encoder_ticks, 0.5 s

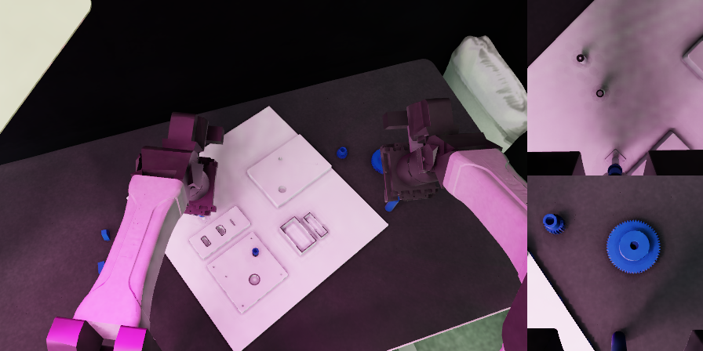R joints -14 105 77 -40 0 0, 370 -341 55, 35 -9 -93, -24 -97 0, 34. L joints -25 139 129 -60 0 -1, 463 31 49, 30 -14 -94, -41 -91 0, 10. Camera 144 8 757, 45 -15 -88, -31 -95 0
1891,3245,2918,1595,2052,2051,34,1762,3635,3512,1369,2045,2036,10

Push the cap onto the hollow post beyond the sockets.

1891,3269,2908,1608,2049,2052,33,1762,3624,3493,1384,2046,2036,0
